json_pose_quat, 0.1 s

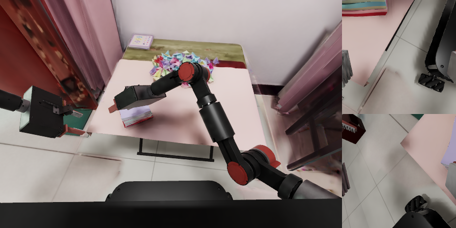R 464 172 199, 9 76 -64, 59 -56 -58, 70. L 415 317 176, 19 -47 -86, -93 -37 0, 70. Base. Head 0 56. Camera 111 -3 673, 57 -1 -82, -1 -100 0
{"right": {"position": [0.464, 0.172, 0.199], "rotation": [0.388, -0.867, -0.263, -0.169], "gripper": 0.070}, "left": {"position": [0.415, 0.317, 0.176], "rotation": [0.146, 0.800, -0.541, 0.215], "gripper": 0.070}, "base": [0.000, 0.000, 0.000], "head": [0.000, 0.978]}

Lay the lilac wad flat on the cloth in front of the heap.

{"right": {"rotation": [0.388, -0.867, -0.263, -0.168]}, "left": {"rotation": [0.147, 0.800, -0.541, 0.215]}, "base": [0.009, -0.004, 0.003]}
